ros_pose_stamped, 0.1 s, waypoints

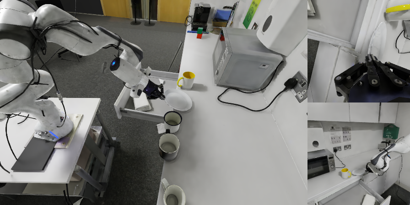R 652 100 62, 67 12 -73, 72 14 68, 3. Camera 601 -458 629, -1 68 -74, 100 1 0
pose: {position: {x: 0.6522, y: 0.1002, z: 0.0621}, orientation: {x: 0.594, y: 0.716, z: 0.279, w: 0.239}}
gripper: {position: 0.0032}

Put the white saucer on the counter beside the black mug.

pose: {position: {x: 0.6862, y: 0.0961, z: 0.0759}, orientation: {x: 0.613, y: 0.692, z: 0.285, w: 0.253}}
gripper: {position: 0.0005}
